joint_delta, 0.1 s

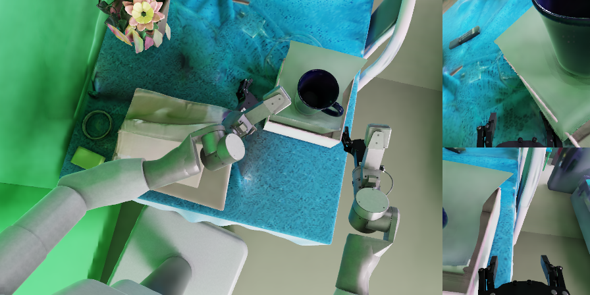R joints 27 39 -26 -75 30 32 7, 639 -326 62, 81 14 -57, 26 -96 14, 69. L joints -44 -1 57 -67 -38 51 37, 623 -29 74, 79 -7 -60, -37 -85 -38, 69. Camera 304 -74 968, 16 8 -98, 41 -91 -1

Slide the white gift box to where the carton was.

R442534527434525514492502 L517515522436470513518502
